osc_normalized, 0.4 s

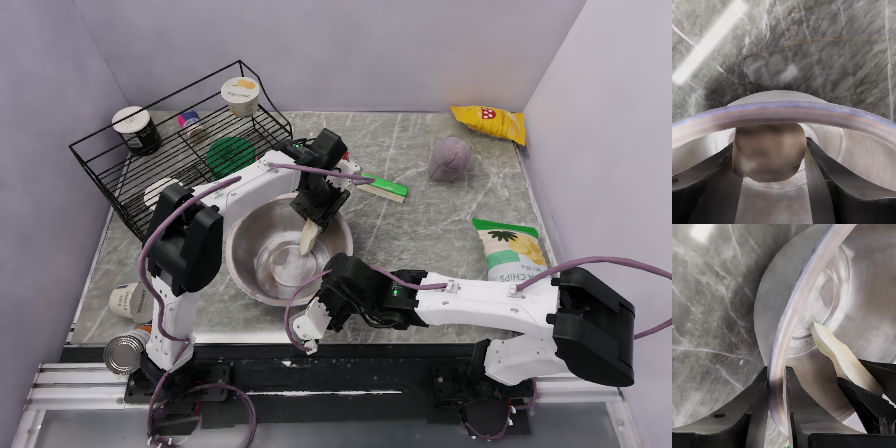R 169 12 101, 24 61 -76, 59 53 61, 15. L 340 31 90, 19 -21 -96, -67 -75 4, 46. Camera -123 8 861, 51 -2 -86, -1 -100 2

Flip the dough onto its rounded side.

[0.000, 0.000, 0.000, 0.000, 0.000, 0.000, 0.84, 0.005, -0.010, 0.004, -0.001, -0.008, -0.008, 0.08]
